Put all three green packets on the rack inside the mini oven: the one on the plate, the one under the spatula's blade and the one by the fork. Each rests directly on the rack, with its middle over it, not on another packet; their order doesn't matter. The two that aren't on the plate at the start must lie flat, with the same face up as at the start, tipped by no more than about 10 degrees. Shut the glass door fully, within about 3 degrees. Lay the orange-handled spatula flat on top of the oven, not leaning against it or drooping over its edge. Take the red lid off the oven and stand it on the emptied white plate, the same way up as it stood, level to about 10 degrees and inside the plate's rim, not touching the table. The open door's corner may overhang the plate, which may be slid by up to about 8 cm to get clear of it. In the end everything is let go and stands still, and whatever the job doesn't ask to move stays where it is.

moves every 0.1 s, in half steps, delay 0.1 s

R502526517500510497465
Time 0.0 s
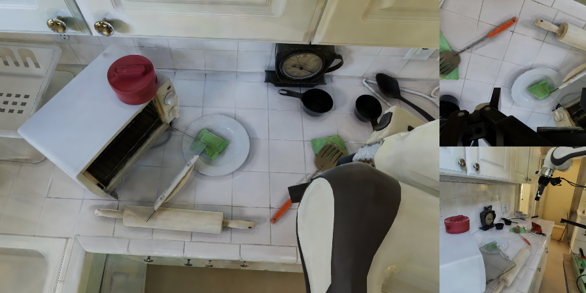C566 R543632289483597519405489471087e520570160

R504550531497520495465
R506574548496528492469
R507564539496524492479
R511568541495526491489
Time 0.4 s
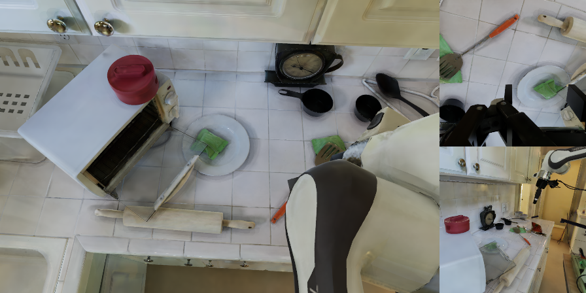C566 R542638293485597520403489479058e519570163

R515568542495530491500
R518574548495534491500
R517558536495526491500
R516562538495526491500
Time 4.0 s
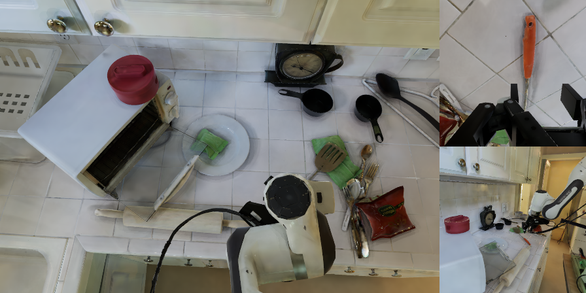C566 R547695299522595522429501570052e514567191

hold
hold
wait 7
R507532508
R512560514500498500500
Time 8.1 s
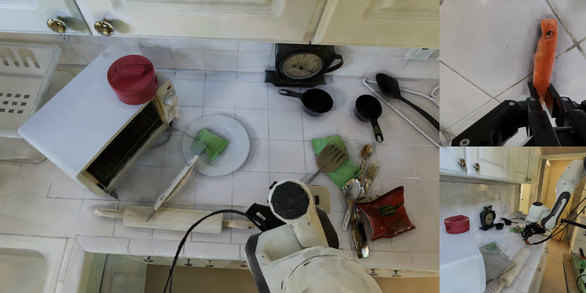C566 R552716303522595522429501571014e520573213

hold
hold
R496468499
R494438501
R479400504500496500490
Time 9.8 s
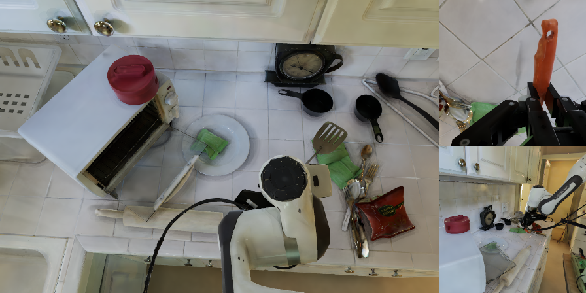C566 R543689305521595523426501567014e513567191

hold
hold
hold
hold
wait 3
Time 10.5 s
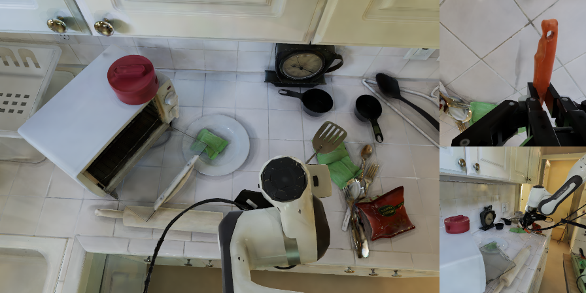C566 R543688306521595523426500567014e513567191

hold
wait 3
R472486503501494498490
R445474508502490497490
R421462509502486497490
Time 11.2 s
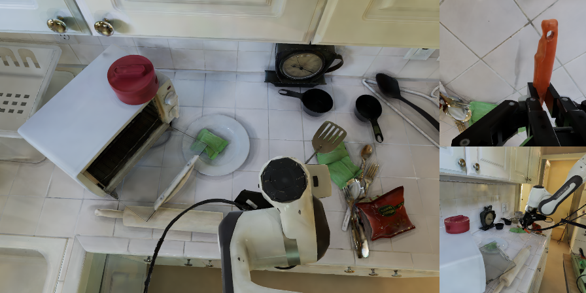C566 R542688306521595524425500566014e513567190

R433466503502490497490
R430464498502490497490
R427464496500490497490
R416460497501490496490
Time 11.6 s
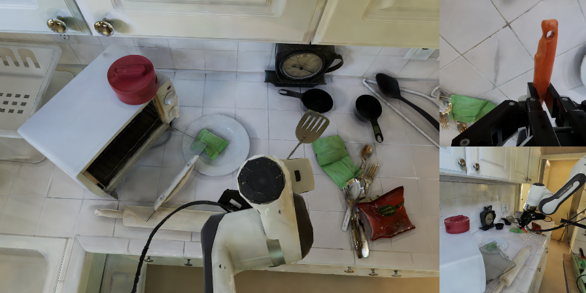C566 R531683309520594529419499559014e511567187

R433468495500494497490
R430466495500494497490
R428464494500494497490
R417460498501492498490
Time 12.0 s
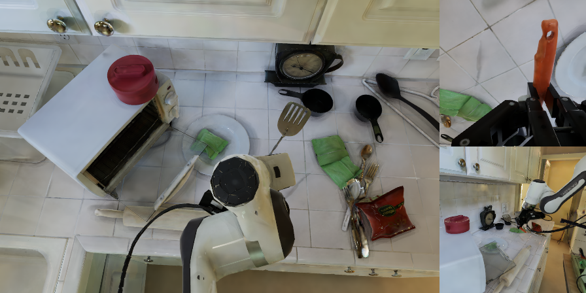C566 R520678310520593532415500553014e509567183

R434468496
R430466498501494498490
R428462501500494497490
R416458503501492496490
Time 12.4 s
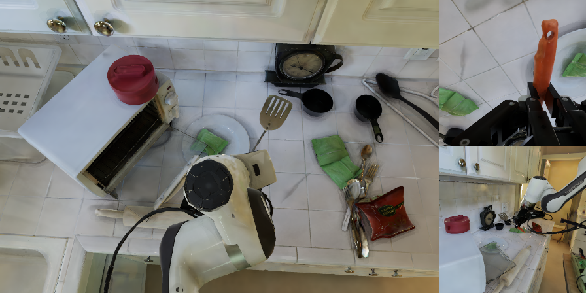C566 R510674310518592535412499547014e508567179

R433466503
R431462504501496498490
R429462505501494498490
R417456508501492498490
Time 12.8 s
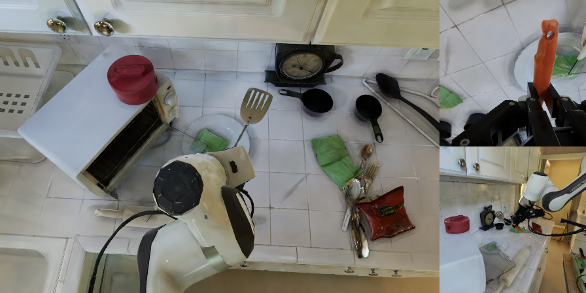C566 R501670311517591538409500542014e508567178

R435464505
R429462505500496497490
R427462506501494498490
R415456507502492497490
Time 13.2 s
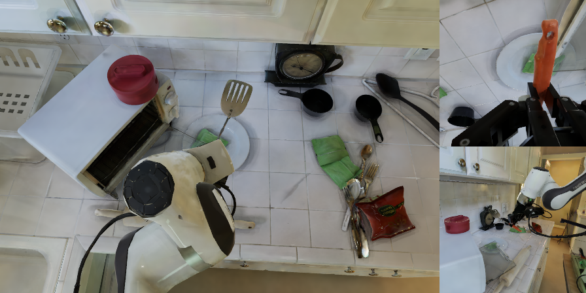C566 R490665312516590541407500537014e507567177

R434466506
R432464505501496498490
R428462507501494498490
R417458508501492498490
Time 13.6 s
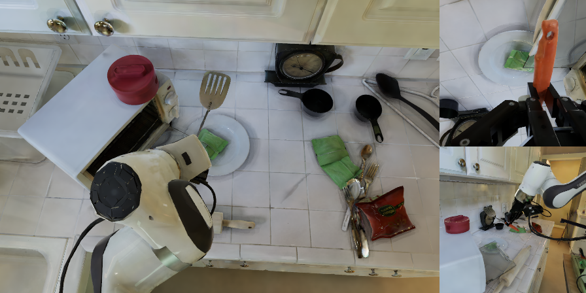C566 R479659313514589545405500530014e506567176

R433466508
R429466510500494497490
R424466512501494498490
R412464515501492498490
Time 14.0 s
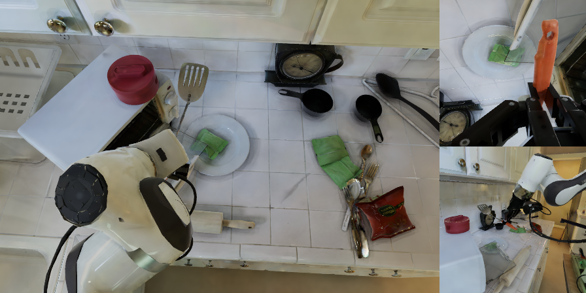C566 R470654314512587547403500525014e506567176

R430474511
R428472514498494499490
R424472516498494499490
R411466519500492497490
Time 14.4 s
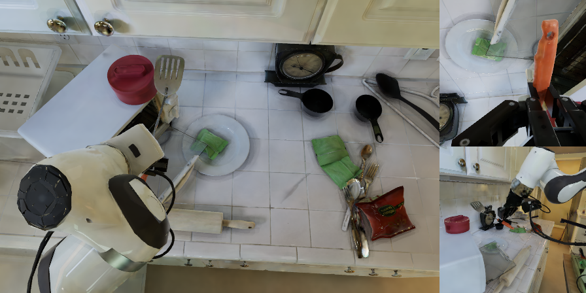C566 R458649314509586550402499518014e505567178

R429474515498494499490
R424482519497494498490
R420486524494492498490
R406488528491490498490
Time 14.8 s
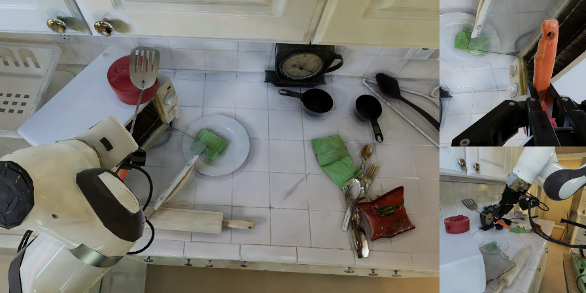C566 R449646315506586551401499513014e504567180

R425492524494492498490
R422502528488492498490
R420512531484490498490
R409516535481488498490
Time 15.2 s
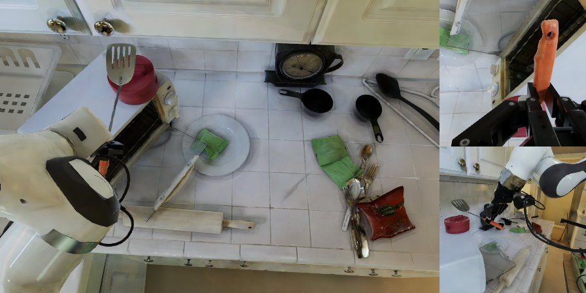C566 R437645318503587549400499507014e501567188

R424514532483490499490
R420522534480490499490
R417528534478490498490
R406532535476488499490
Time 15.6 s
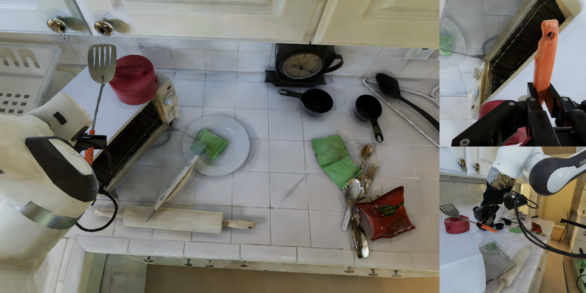C566 R427647321500590543400500501014e499569198

R421526529478492498490
R435538528481494498490
R450548522486496499490
R458552518487498497490
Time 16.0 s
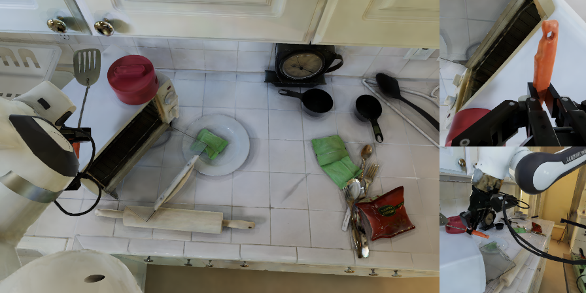C566 R418651324498593536400500496014e496572207

R464550513490498497490
R473534512492500497490
R483528509495500496490
R488524508
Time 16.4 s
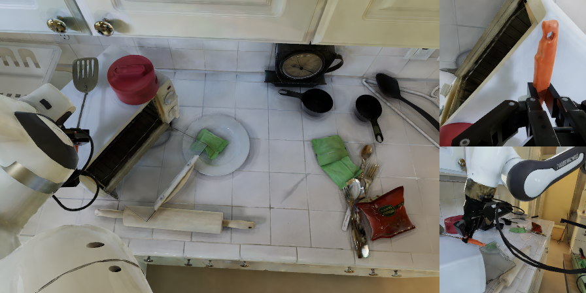C566 R414658325497595532400499495014e494574213

R492522507
R492522507
R493524509
R493526509
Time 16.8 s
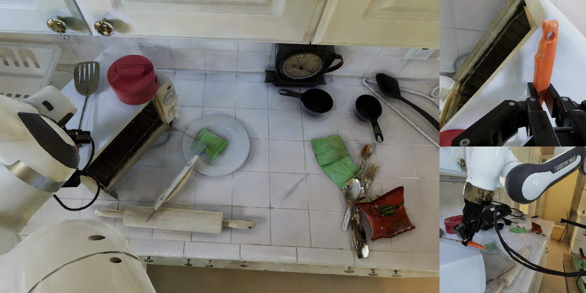C566 R414661325497595530400499495014e493575215

R493526509
R493522509
R495516509
R497512508
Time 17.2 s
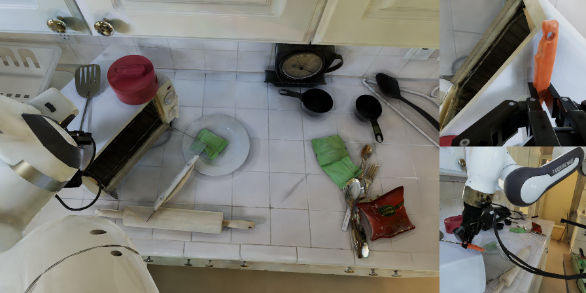C566 R414663325497595530400499494014e493575216

R497508508
R497508508
R497508508502502497529
R498508506502502497529
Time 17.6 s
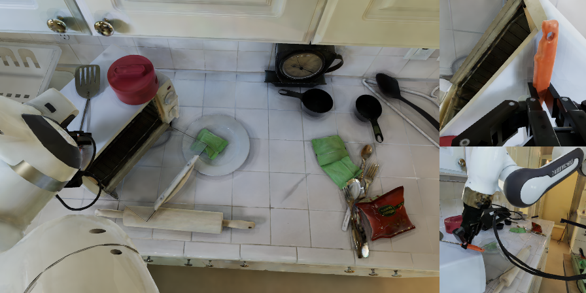C566 R413664325498595530400500494014e493576216

R498506506501504498529
R498504506500504500519
R499502504500502500510
R499500504
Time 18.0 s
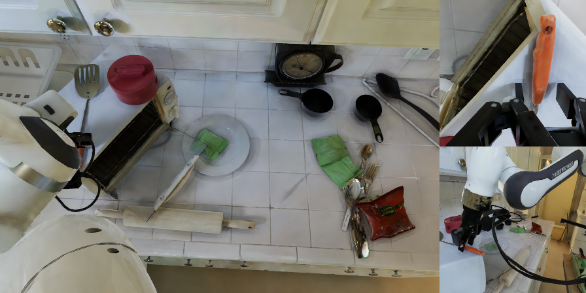C566 R413665325499595531400501495043e492576216

hold
hold
hold
hold
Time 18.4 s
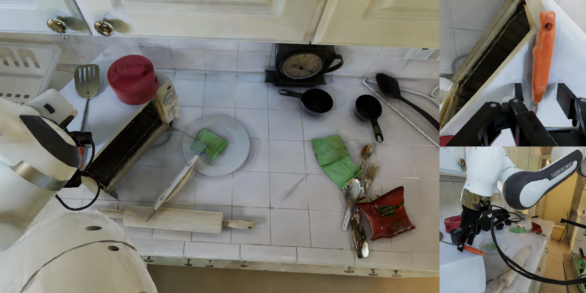C566 R413665326499595531400500495043e492576217

hold
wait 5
R525470494500492500540
R549440490500482500540
R578444498500474500540
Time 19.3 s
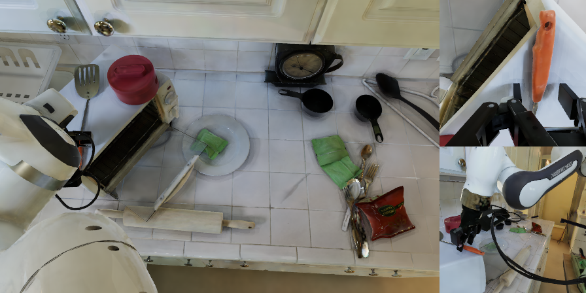C566 R413664326499595532400501494051e493576216

R601458501500468500531
R614484504500466500522
R585500496499474502513
R581510498500472503500
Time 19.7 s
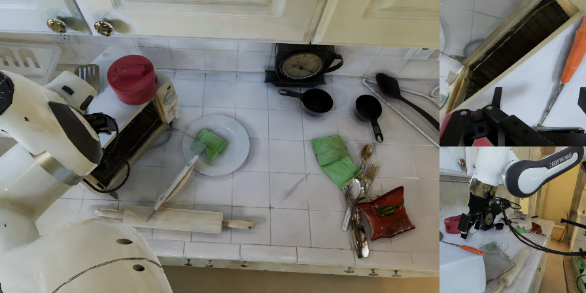C566 R427657330495595531402502478087e497573212

R580512499500470503500
R589510504502466504500
R574506500503474502500
R578506501506474505500
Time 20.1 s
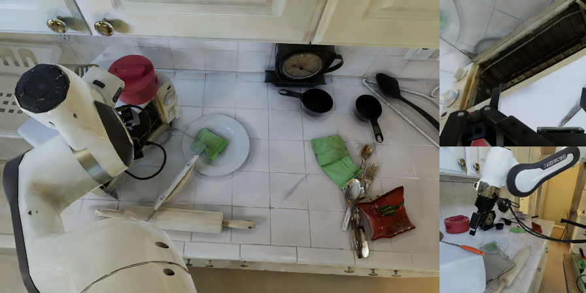C566 R438660333490595529406501465087e500572210

R580510499508472506500
R588514501508468506500
R575510498506476505500
R578514498511476506500
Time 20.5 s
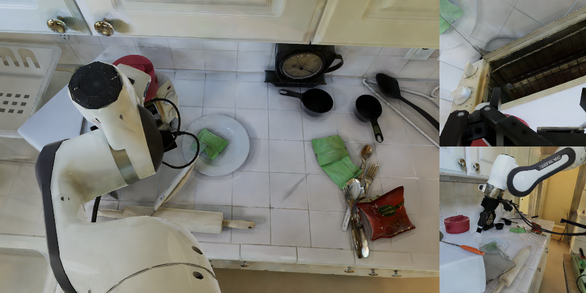C566 R447662335485594529411500454087e502571208

R578518498512474507500
R588524498515472510500
R574518497512478507500
R577522497514480508500
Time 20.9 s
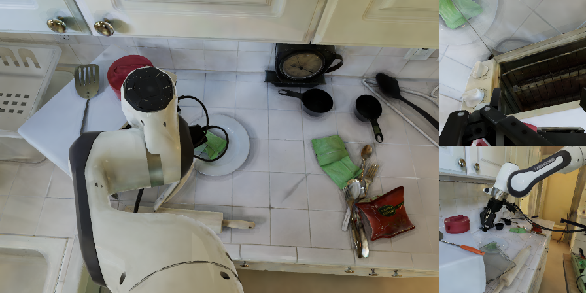C566 R459666337477592531419499442087e504571208

R577526497517478511500
R582530496518478512500
R592538496522478515500
R597544497522478515500
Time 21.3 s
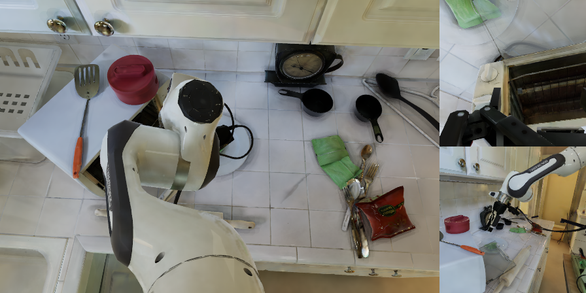C566 R467670338469589533425498434087e506571208

R585540499523480513500
R584546500523482513500
R583550502523482516500
R584554503522482517500
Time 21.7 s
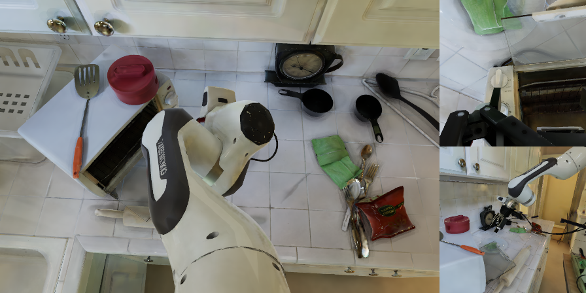C566 R479676338457583537432498426087e508571210

R588556501521480519500
R589556504519478521500
R583550507519480521500
R563534511516484518500
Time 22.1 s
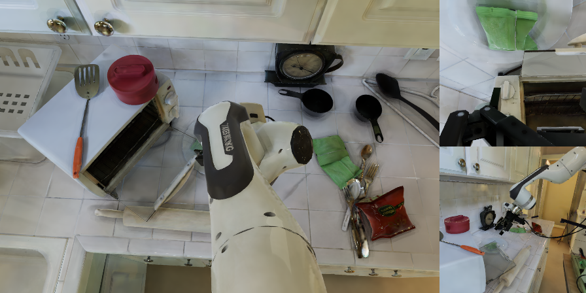C566 R491685337446575539440499420087e512573215

R552526515515488517500
R542520515513490516500
R537516514513490513500
R536514513513492513500
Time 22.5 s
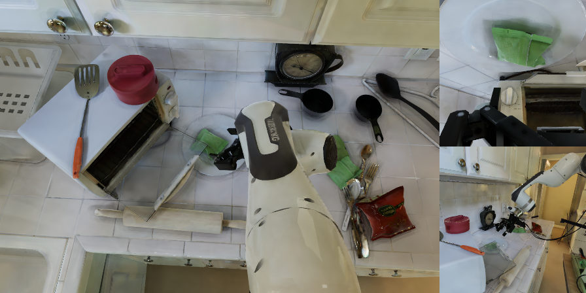C566 R498690338438569538447499415087e517576221

R531512512511494511500
R530510511510496510500
R525508510508498509500
R525504510508498509500
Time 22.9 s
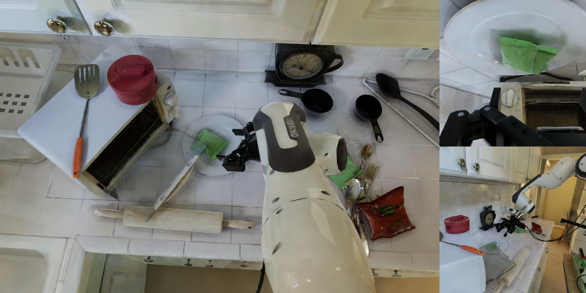C566 R502694338434565537451499413087e520579225

R524504509508498509500
R524504509510498510500
R522500507509500507500
R517498508508500506500
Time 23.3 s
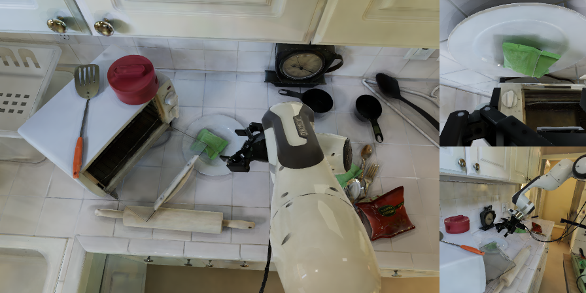C566 R504695338432563536452499412087e522580226

R512494507506502505500
R508492506506502505500
R509492505506502505500
R509492505506502505500
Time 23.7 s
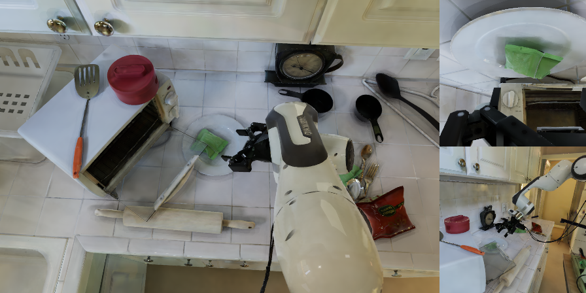C566 R505695339431563536453499412087e522581227

R510494503505502504500
R507498501
hold
hold
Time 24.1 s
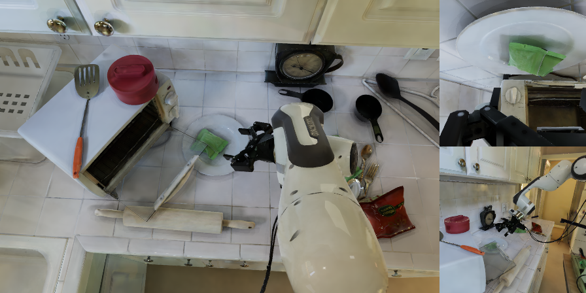C566 R506694339430560538452500412087e523581227

R496500499
R496500499
hold
hold
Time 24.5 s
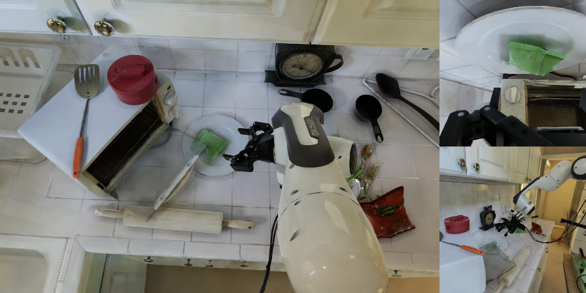C566 R506694339430560538452500412087e523581227

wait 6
R482524506498502499500
R464546513498504499500
R462554516
R454570520
